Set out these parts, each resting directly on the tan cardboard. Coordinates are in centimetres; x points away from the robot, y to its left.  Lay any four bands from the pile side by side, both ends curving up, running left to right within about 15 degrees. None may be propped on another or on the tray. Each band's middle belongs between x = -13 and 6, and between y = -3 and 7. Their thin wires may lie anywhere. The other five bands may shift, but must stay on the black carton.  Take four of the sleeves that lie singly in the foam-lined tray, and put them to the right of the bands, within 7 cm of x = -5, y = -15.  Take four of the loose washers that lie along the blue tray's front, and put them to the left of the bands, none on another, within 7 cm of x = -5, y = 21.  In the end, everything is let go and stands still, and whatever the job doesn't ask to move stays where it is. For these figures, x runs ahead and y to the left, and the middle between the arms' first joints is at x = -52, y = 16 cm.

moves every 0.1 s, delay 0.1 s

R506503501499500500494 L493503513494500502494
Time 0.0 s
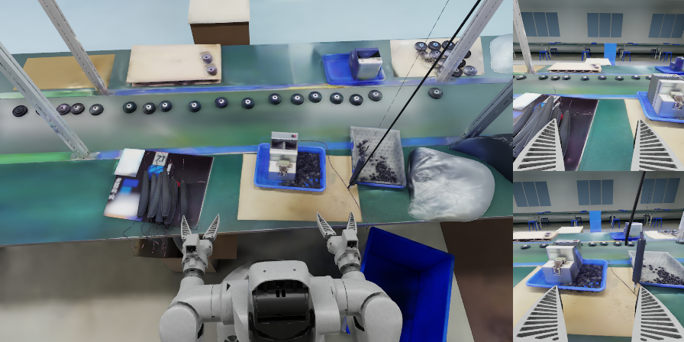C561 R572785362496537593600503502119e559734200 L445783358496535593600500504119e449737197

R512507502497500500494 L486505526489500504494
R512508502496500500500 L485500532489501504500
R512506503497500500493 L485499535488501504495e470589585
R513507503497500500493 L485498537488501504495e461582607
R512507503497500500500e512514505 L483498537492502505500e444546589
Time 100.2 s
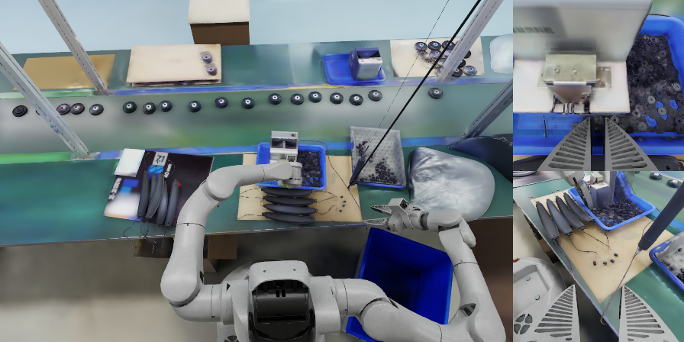C561 R613811369450578538561500579069e634736254 L535831418504593536600499491019e473701348

hold
L499500500500500500495
L499500500500500500495
L500500500500500500495
L500500499500500500495
L500500499500500500495
L500500500500500500495
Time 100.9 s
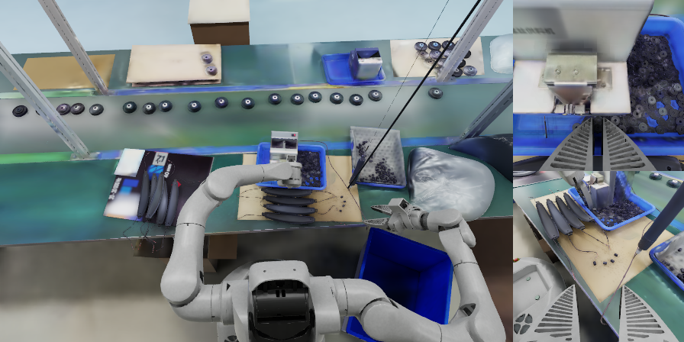C561 R613811369450578538561500579069e634736254 L534831418504593537600500491011e473701348

L500500500500500500495
L500500500500500500495
L500500500500500500495
L500500500500500500495
L500500500500500500495
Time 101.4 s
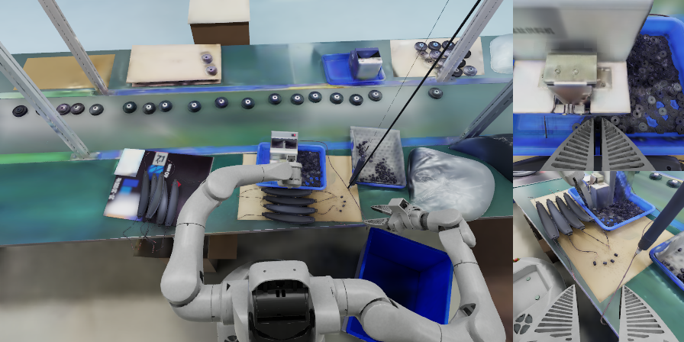C561 R613811369450578538561500579069e634736254 L534831418504593537600500491009e473701348

L500500500500500500509
hold
hold
hold
L500495499
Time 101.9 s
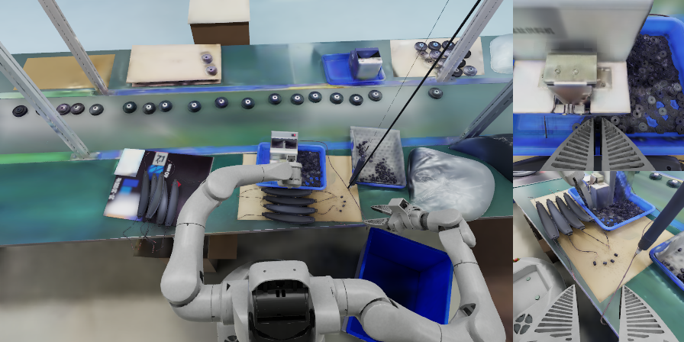C561 R613811369450578538561500579069e634736254 L534831418504593537600500491009e472700348

L500490499
L500477496
L499466494
L491467489501502500500
L482474483500504500500
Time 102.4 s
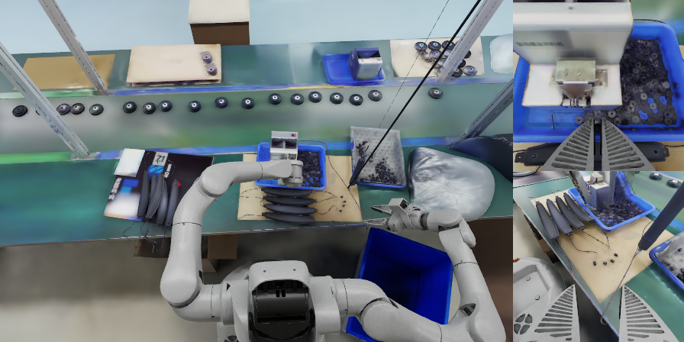C561 R613811369450578538561500579069e634736254 L534823415504593536599500490009e468695349

L483483487500503500500
L478491489501504500500
L473496484501507500500
L470497480500508500500
L479496487500505500500e482481496
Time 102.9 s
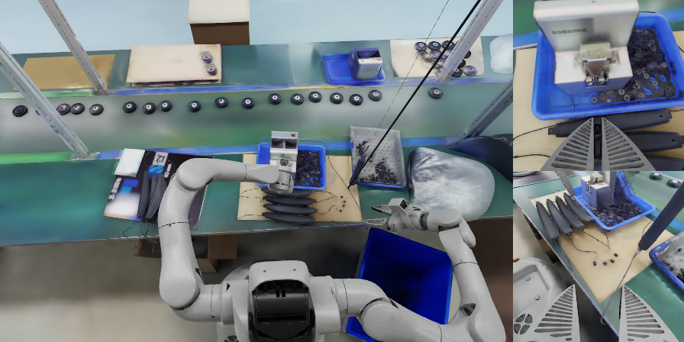C561 R613811369450578538561500579069e634736254 L523819403507594535598500478009e453685349

L479496487500505499500e483480495
L477494484501507499500
L472495481501508499500
L480496487501505499500
L479496486501505500500
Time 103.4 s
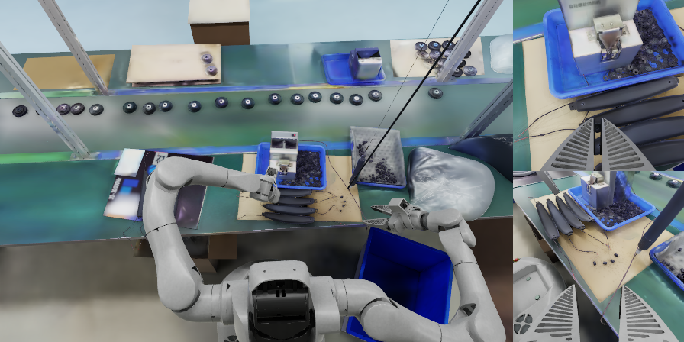C561 R613811369450578538561500579069e634736254 L513818394511594533595500468009e443678346

L476497483501507500500e477487491
L472497479500508499500
L481495487500506499500
L480496486500506499500
L476497482501507500500
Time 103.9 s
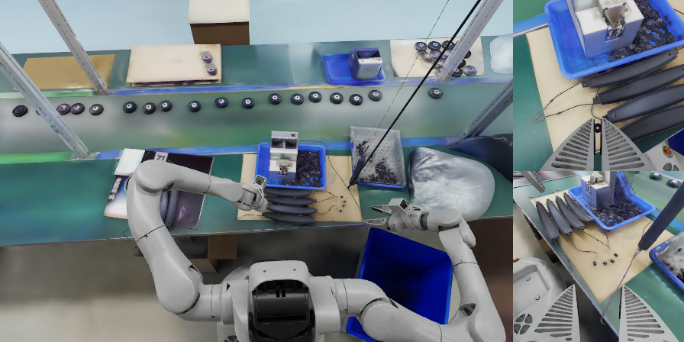C561 R613811369450578538561500579069e634736254 L501818384516593532590500456009e431674341

L475497480501507500500
L481496485501506499500
L486503490500504499500e480504492
L490508494e486509497
L492511494500501500500
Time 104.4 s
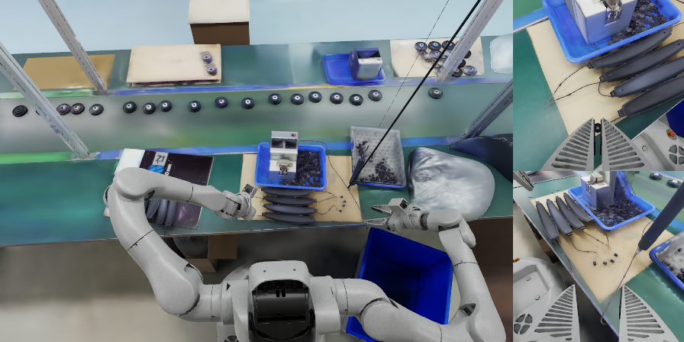C561 R613811369450578538561500579069e634736254 L491819377519593531586500449009e421673337

L494509494
L496506496500501499500
L497505498
L497505498500501500500
L498505498
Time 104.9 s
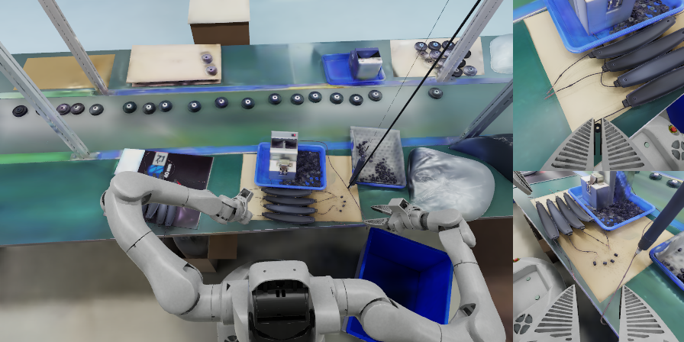C561 R613811369450578538561500579069e634736254 L489823374519593531585500447009e419675336

L498504499
L497504499500501499500
L498503500
hold
hold
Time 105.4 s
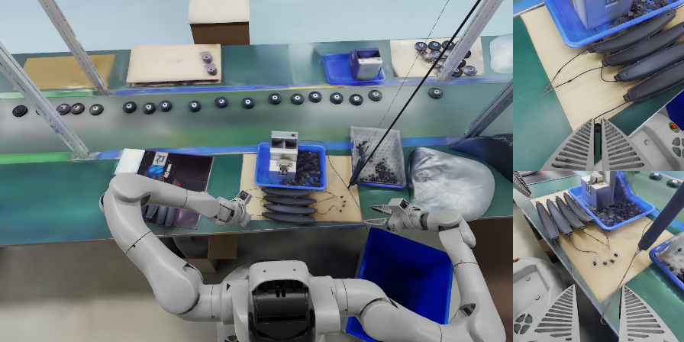C561 R613811369450578538561500579069e634736254 L488825373520593530584499446009e418677336

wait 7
L503504504
L506508508
L509510510
L508510508
L505507504
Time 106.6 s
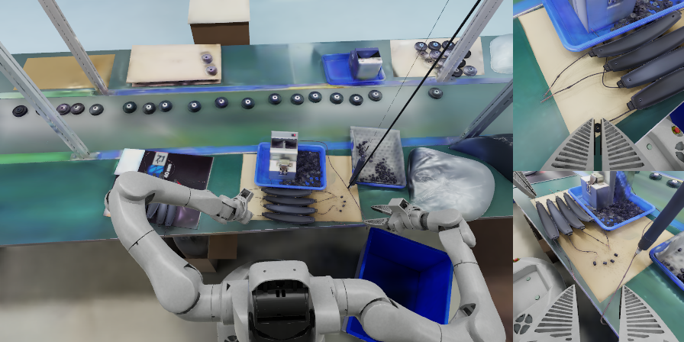C561 R613811369450578538561500579069e634736254 L490828378520593531584500446009e421679339

L504506503
L505505504
L505505504
L504504503
L504504502
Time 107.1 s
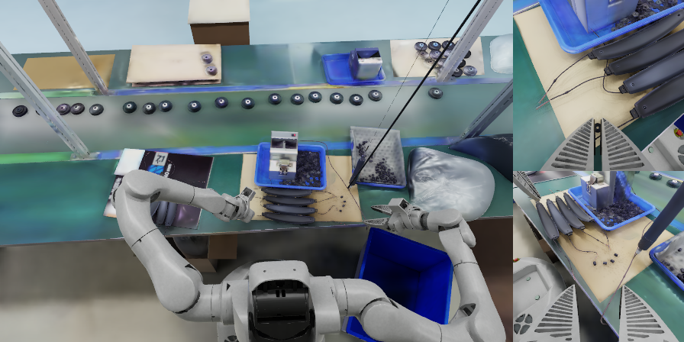C561 R613811369450578538561500579069e634736254 L491831380520593531584500446009e423681341

L504503502
L504503502
L503503502
L503502501
L503501500
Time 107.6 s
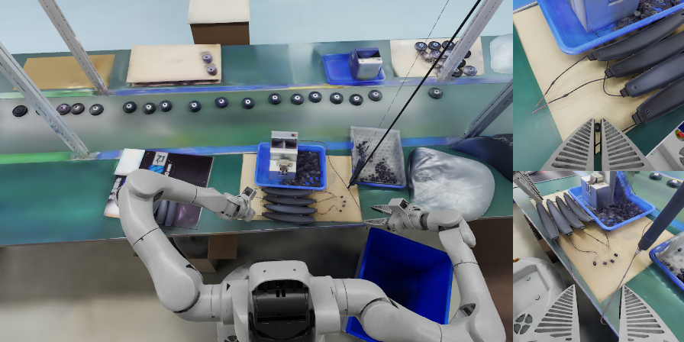C561 R613811369450578538561500579069e634736254 L492832381520593531584500446007e425682342

L502500500500500500513
L502500500500500500513
L502499500500500500508
hold
hold
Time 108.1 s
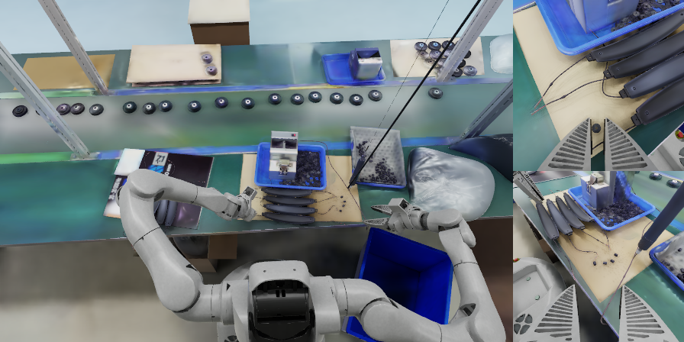C561 R613811369450578538561500579069e634736254 L493832381520593531584500446019e425682342

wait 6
L499497498
L498493497
L495476492
L491462488
L506466498502497500500
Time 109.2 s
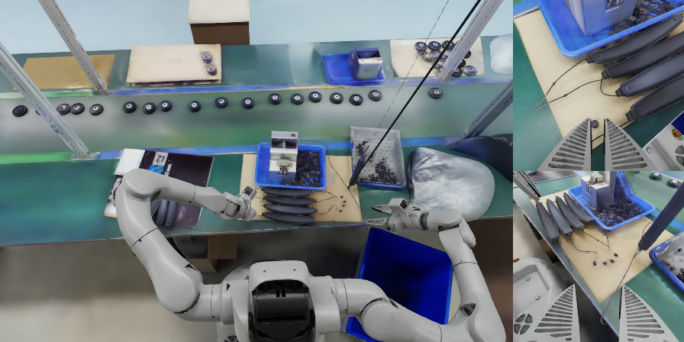C561 R613811369450578538561500579069e634736254 L492826379520593530584499446019e424679340

L521477510503495500500e505496501
L519490508502497499500e506504504
L518501507501497499500
L525502513502496499500
L533502516502495499500
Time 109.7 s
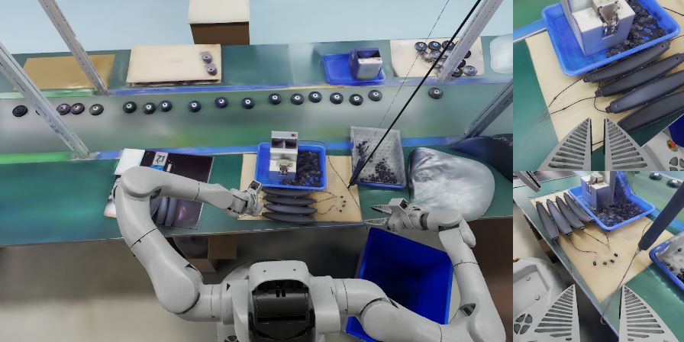C561 R613811369450578538561500579069e634736254 L502817385519591536588501452019e426676341

L519504508501497500500
L520503508501497500506
L526502513502496500506
L533502517503495499500
L520504509501497499500
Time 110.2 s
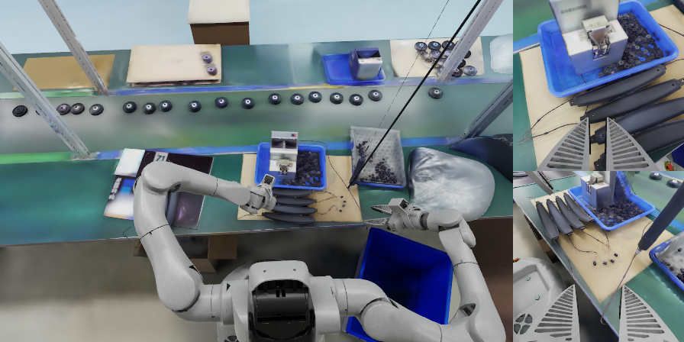C561 R613811369450578538561500579069e634736254 L515817392517590541591502459024e438680346

L520503509501497499500
L526501514502496499500e530503504
L533501516503496499500e537504504
L521501510502498499500
L522501510502497499500
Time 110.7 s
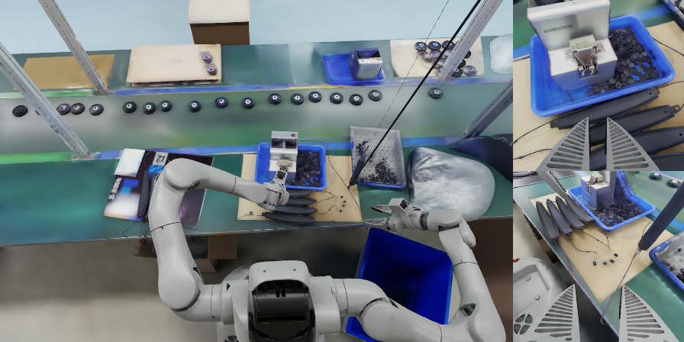C561 R613811369450578538561500579069e634736254 L525817398516588544593501464024e450682348

L527502514502496499500e530506500
L534502516503496498500e537507499
L521501510502498499500
L521501509502497499506
L528501514502496499506
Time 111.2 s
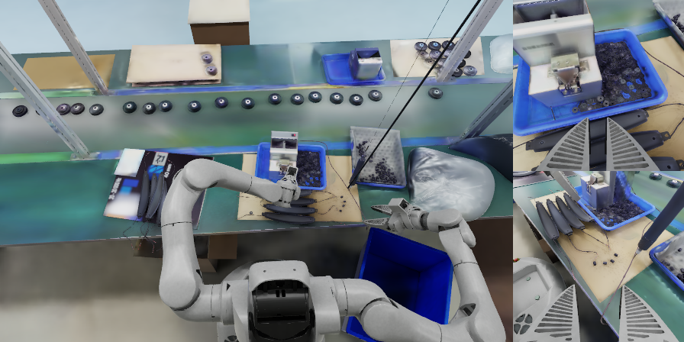C561 R613811369450578538561500579069e634736254 L537817406514586549596501471027e463685348

L533502516503495498500e536509494
L520503509502497499500e528502493
L518503510
L517503515502499499500
L516506512501498499500
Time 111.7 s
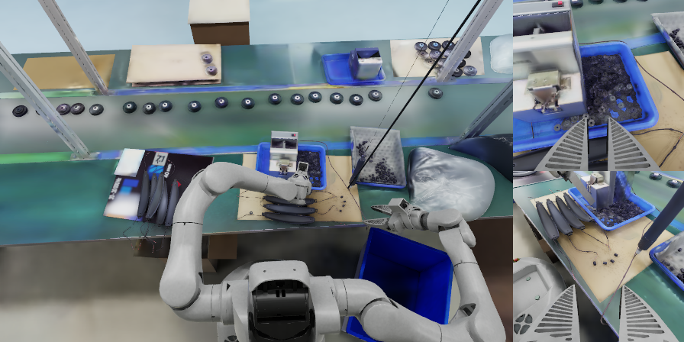C561 R613811369450578538561500579069e634736254 L548817414513584553597500476030e474689347

L513506506
L507507506
L503509506
L501509505
L500508504
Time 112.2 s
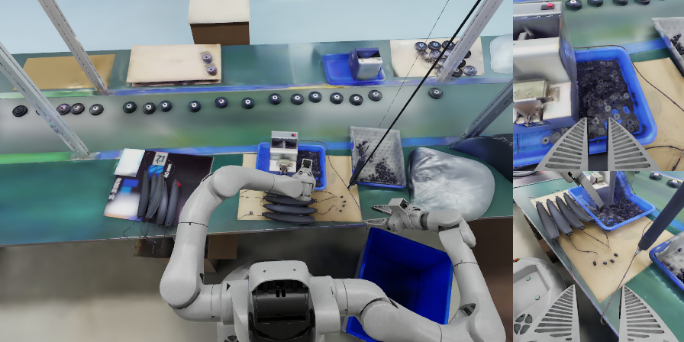C561 R613811369450578538561500579069e634736254 L551820418513583554597499478030e479693346

L500507504
L500506504
L500506504
L500506504
L499505503
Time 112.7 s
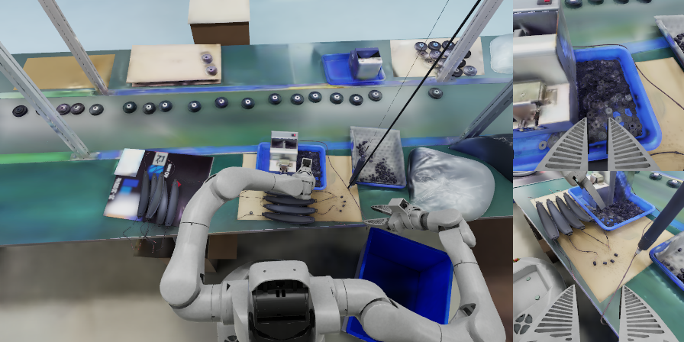C561 R613811369450578538561500579069e634736254 L552822420513584553597499478030e480695346

L499503501
hold
hold
hold
hold
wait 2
